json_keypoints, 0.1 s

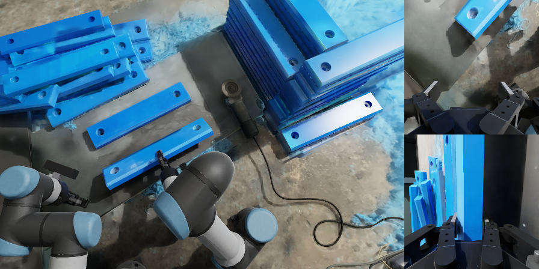R 404 -26 84, 87 3 -49, -49 -5 -87, 31. L 318 279 306, -2 1 -100, -67 -74 1, 85. Camera 66 -71 1209, 30 -13 -94, -39 -92 0
{"right": {"points": [299.7, -30.2, 143.0, 416.7, -24.7, 106.3, 391.6, -27.4, 61.7]}, "left": {"points": [321.0, 277.3, 425.9, 283.4, 239.5, 306.2, 353.4, 317.6, 305.5]}}

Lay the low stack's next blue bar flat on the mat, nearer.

{"right": {"points": [299.1, -29.5, 126.5, 408.9, -25.4, 77.3, 399.2, -26.4, 59.7]}, "left": {"points": [321.0, 277.3, 425.8, 283.4, 239.5, 306.2, 353.4, 317.7, 305.5]}}
